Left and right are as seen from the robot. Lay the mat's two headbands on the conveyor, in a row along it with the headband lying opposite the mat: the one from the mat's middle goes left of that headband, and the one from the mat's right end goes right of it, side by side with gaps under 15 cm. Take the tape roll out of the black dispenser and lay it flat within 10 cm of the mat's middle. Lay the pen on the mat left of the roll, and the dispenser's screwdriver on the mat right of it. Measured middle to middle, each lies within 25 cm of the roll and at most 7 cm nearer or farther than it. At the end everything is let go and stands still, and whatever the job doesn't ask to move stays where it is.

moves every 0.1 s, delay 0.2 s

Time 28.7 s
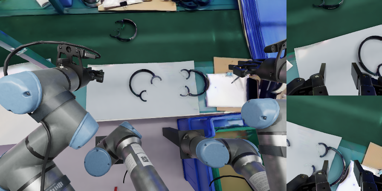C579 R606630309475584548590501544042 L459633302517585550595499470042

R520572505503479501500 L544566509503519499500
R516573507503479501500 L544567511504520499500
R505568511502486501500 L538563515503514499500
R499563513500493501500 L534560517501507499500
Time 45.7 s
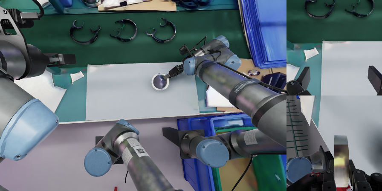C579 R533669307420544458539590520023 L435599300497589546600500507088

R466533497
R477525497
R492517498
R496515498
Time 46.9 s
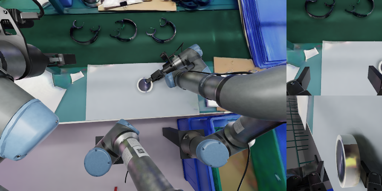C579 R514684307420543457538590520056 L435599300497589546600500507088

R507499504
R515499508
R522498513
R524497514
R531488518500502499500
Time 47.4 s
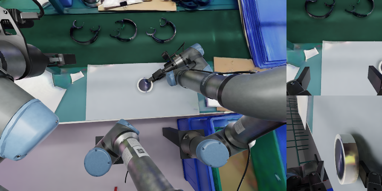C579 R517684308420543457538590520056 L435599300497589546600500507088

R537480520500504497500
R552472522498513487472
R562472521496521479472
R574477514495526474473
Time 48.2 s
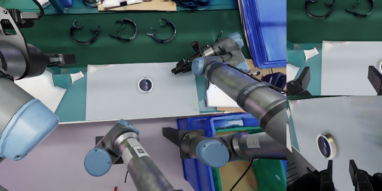C579 R554672319428566479568574497028 L435599300497589546600500507088

R581493494495527474500
R580493493495527474500
R580493493495527474500
R581492492495527474500
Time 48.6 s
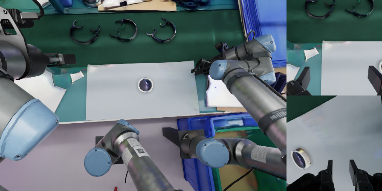C579 R586669316452587497582544464028 L435599300497589546600500507088

R581492493495527474500
R581492493495526475500
R581494494496525476500
R580501495497518482500
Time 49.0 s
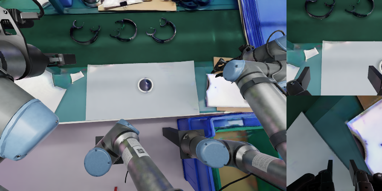C579 R615667313482598502575515435028 L435599300497589546600500507088

R580507496498512488500
R573517497499505495500
R567522499
R548522500
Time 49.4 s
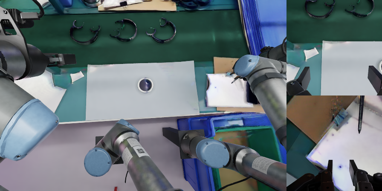C579 R643668312500600500563500422028 L435599300497589546600500507088

R534517501
R514508500
R507503500
hold
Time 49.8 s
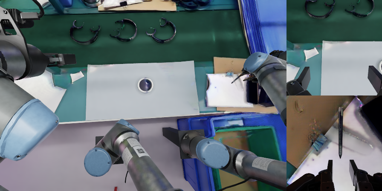C579 R657675312500600500563500422028 L435599300497589546600500507088

hold
R509507507
R517515513
R523527519
R523532518
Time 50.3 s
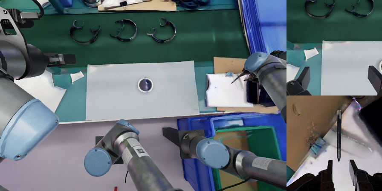C579 R658676313500600500563500422028 L435599300497589546600500507088

R515533512
R507530505
R501522500
R500517499
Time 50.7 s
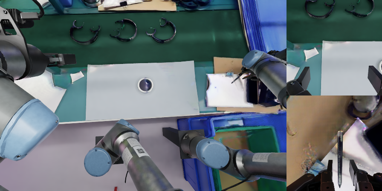C579 R665688319500600501563500422028 L435599300497589546600500507088

R500509499
R500506498
R500503499499500500472
R500503499499500500472
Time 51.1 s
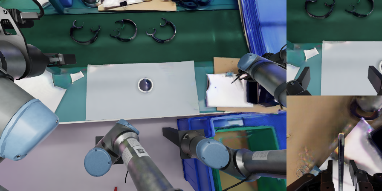C579 R665692319500600501563500422028 L435599300497589546600500507088

R500502499499500500473
R500500500500500500488
R500500500500500500492
R500500500500500500492
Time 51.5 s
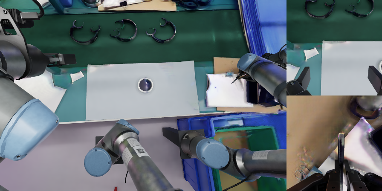C579 R665693318500600500563500422008 L435599300497589546600500507088

R500491500500500500492
R499482500
R495468500
R491461500
R490465500
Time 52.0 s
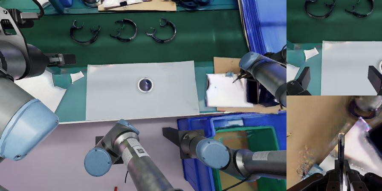C579 R664688318500600499563500422008 L435599300497589546600500507088

R492474500
R496488500
R498494500
hold
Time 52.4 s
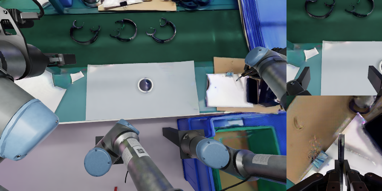C579 R662678318500600500563500422008 L435599300497589546600500507088

hold
R488500499
R476500498
R451500496500497500492
R437500494500494500492
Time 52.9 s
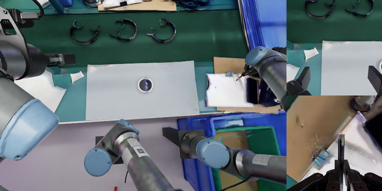C579 R658678318500600500563500422008 L435599300497589546600500507088

R423500493500490500492
R422500492500487500492
R419500493500485500492
R419500492501485500492
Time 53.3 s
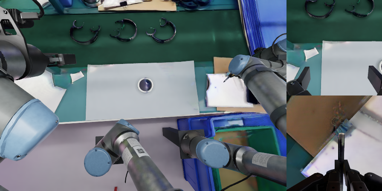C579 R633678316500600499571500429008 L435599300497589546600500507088

R419500493501485500492
R419500492500485500492
R420500493500485500492
R420501491500485500492
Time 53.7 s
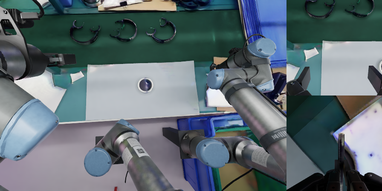C579 R607678314500600500582500442008 L435599300497589546600500507088

R420501491500485500492
R419501492500484500492
R419501492500485500492
R420501492500485500492
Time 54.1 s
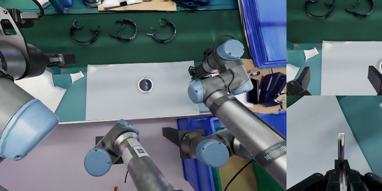C579 R578678311500600500591500459008 L435599300497589546600500507088

R420501492500485500492
R419500493500484500492
R419500493500485500492
R419500493500485500492
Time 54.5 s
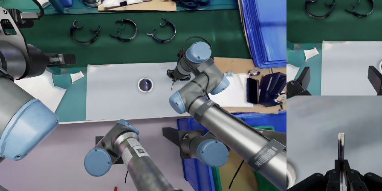C579 R549678309500600500597500477008 L435599300497589546600500507088

R419501493500485500492
R419501493500485500492
R419501493500488500492
R419500493500491500492
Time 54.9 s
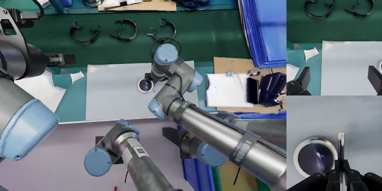C579 R520678306500600500600500496008 L435599300497589546600500507088

R426502493500496500492
R432502494
R455517495
R471530497
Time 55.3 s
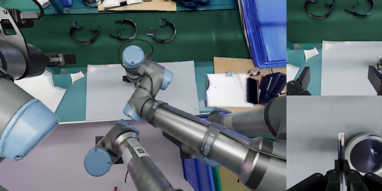C579 R492678304500600500600500506008 L435599300497589546600500507088

R491537499
R496533500
R501524500
R501518500
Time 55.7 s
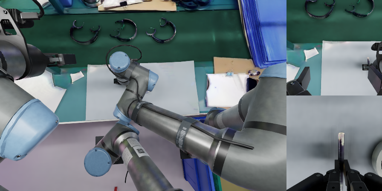C579 R482689303499600500600501506008 L435599300497589546600500507088

R501509500500500499520
R501505500500500499520
R501502500500500500520
R500501500500500500510
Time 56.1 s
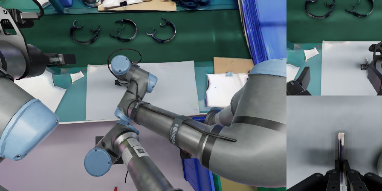C579 R482693303500600500600500506013 L435599300497589546600500507088

hold
hold
hold
hold
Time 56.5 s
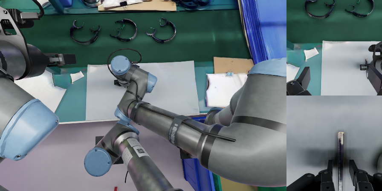C579 R482693303500600500600500506028 L435599300497589546600500507088

R500489500
R500478500
R503461500501500500508
R506453501501500500508
R522452502503502500508
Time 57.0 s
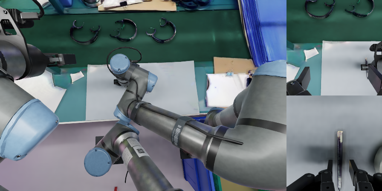C579 R482689303500600500600500506028 L435599300497589546600500507088

R536458504504504500500
R560473507506507499500
R572484508507508499500
R581493509508509498500
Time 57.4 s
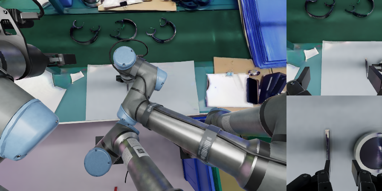C579 R491673304501600504600499503036 L435599300497589546600500507088

R580493509508509499500
R580493509508509499500
R580493509508509499500
R580494509508508498500
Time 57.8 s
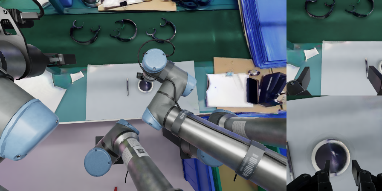C579 R522670307504599514599498490036 L435599300497589546600500507088

R580494509508508498500
R580494508508508499500
R580494508508509499500
R581494508508509499500
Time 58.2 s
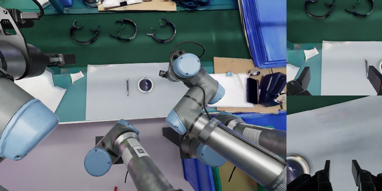C579 R547668310507597522598497481036 L435599300497589546600500507088

R581494509508509498500
R581494508508509498500
R580495507507509498500
R581495505507509498500
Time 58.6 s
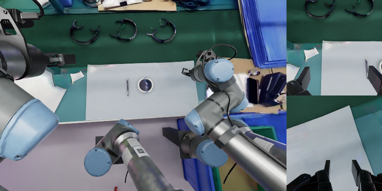C579 R576666313512594531595498470036 L435599300497589546600500507088

R581495504508508499500
R581495502507507499500
R581495500506506499500
R581495497504505498500
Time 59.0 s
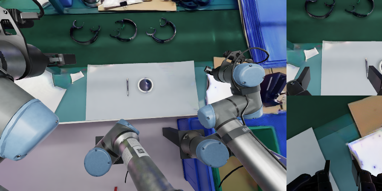C579 R605664315517591538592499460036 L435599300497589546600500507088

R580494496504503498500
R580494495508506494500
R581494494513509490500
R581494491518512486500
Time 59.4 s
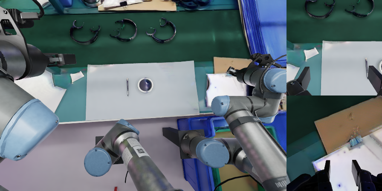C579 R638661314523587543589500454036 L435599300497589546600500507088

R581494488518512486500
R580495486518513485500
R580495485518513486500
R579496483518513485500
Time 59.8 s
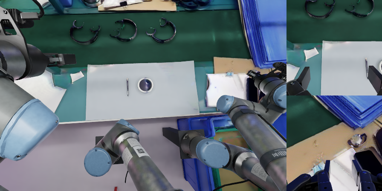C579 R667659310545570556580497440036 L435599300497589546600500507088

R580494483518512486500
R575495484516511487500
R572495485515510489500
R552497488509506493500
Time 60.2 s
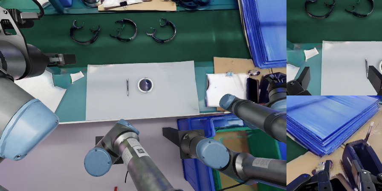C579 R695657304564546561569498428036 L435599300497589546600500507088

R537498491504503497500
R516498496
R508500498
hold
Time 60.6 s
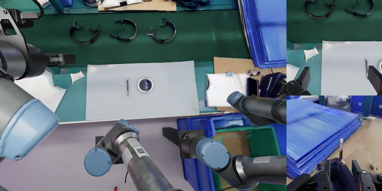C579 R710656301570537560565500424036 L435599300497589546600500507088

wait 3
R507503507
R515507514
R525513523
R529516525
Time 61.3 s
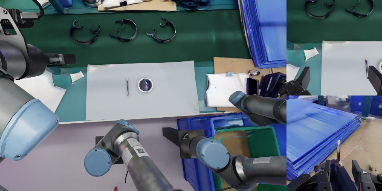C579 R712656302570537560565500424036 L435599300497589546600500507088

R526515523
R521512518
R513508512
R510506508
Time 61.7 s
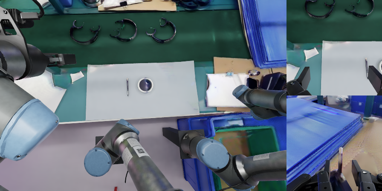C579 R722661311570537560565500424036 L435599300497589546600500507088

R504504504500500500464
R502503502500500500464
R500501501500500500465
R500500501500500500481
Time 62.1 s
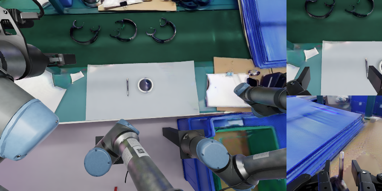C579 R724663313570537560565500424028 L435599300497589546600500507088

hold
hold
R500490500
R500480500
R500466500
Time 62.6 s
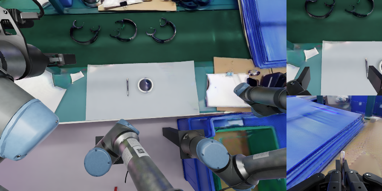C579 R725663313570537560565500424005 L435599300497589546600500507088

R500462500
R500465500
R500471500
R500484500
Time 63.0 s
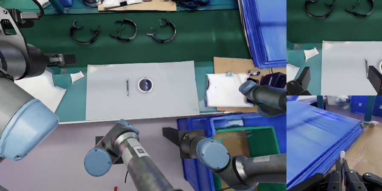C579 R725651313570538560565500424005 L435599300497589546600500507088

R500492500
hold
hold
hold
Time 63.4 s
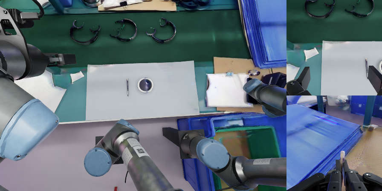C579 R725647313570537560565500424005 L435599300497589546600500507088

R488499499
R476499498
R451500496496498502496
R436501496492496503496
R422503496486493506496
R420505496482491508496
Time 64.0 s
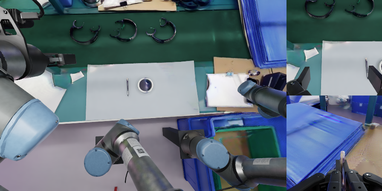C579 R714647313569540560566499425005 L435599300497589546600500507088

R419507496478490509496
R418509496477489509496
R419512497477489509496
R419513498478489510496
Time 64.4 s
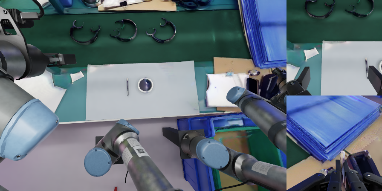C579 R681649312556562554576488436005 L435599300497589546600500507088

R419515499477489510496
R419516499477489509496
R420516500477489509496
R420516500478489509496
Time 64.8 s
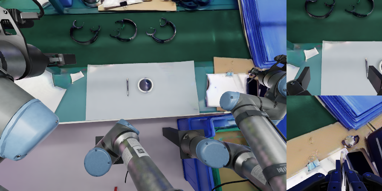C579 R652655311540582540586482452005 L435599300497589546600500507088

R419516500478489510496
R419516499478489509496
R420516499477489509496
R420516499477489509496
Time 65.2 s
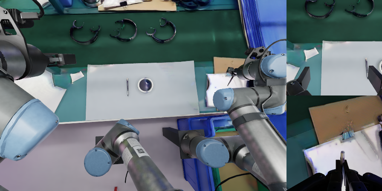C579 R627660311527594523593481467005 L435599300497589546600500507088

R420516500477489510496
R419516499477489510496
R420516499477489510496
R419516499477489509496
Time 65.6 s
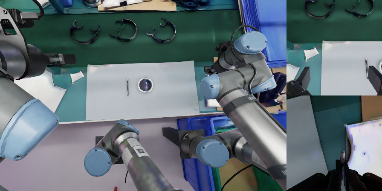C579 R598665311514599498598486485005 L435599300497589546600500507088

R420516499479490508496
R420516499481491507496
R428515499487494505496
R435513500492496504496
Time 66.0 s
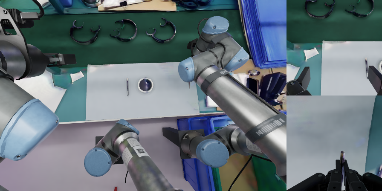C579 R569671311505596472600495501005 L435599300497589546600500507088

R447513499497499501496
R454514499
R466526498
R472536498
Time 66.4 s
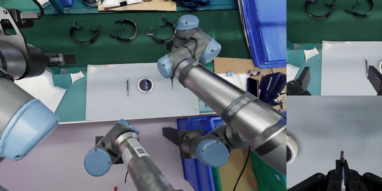C579 R546676311502593463600500506005 L435599300497589546600500507088

R486539498
R494533498
R501523499
R501518499
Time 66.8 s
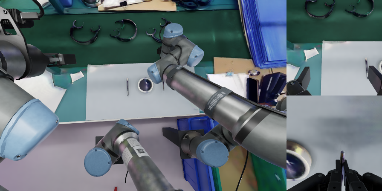C579 R537687311502593463600500505005 L435599300497589546600500507088

R501510499500500500524
R501506499500500500524
R501502499500500500524
R501501499500500500512
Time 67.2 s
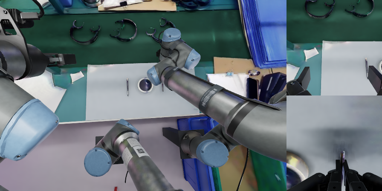C579 R537693311502593463600500505010 L435599300497589546600500507088

hold
hold
hold
hold
